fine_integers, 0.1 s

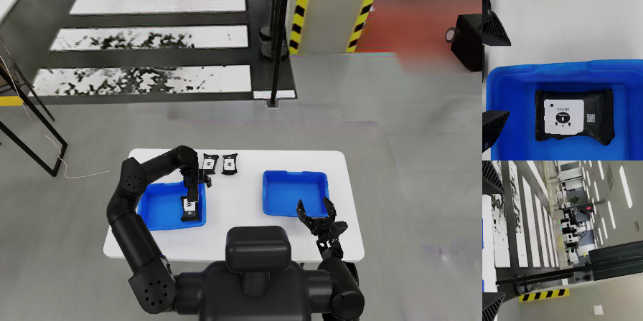R 403 -261 257, 99 17 0, 17 -97 -18, 104. L 527 219 119, 18 -2 -98, -4 100 -2, 76. Camera -121 27 1334, 55 0 -84, -1 -100 0
40259,-26144,25668,-20648,58,-20288,10399,52685,21923,11933,-600,29628,-282,7552

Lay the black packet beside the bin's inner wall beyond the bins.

40259,-26145,25668,-20648,58,-20288,10400,49867,25703,12349,-1126,30994,-102,7639
